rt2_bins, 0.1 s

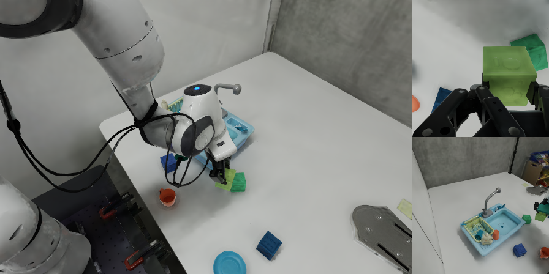R 505 -61 152, 13 -23 -96, 84 54 -1, 46. Camera 191 -363 828, 41 53 -75, 79 -61 0

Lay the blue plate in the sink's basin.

0 125 122 126 128 128 121 237
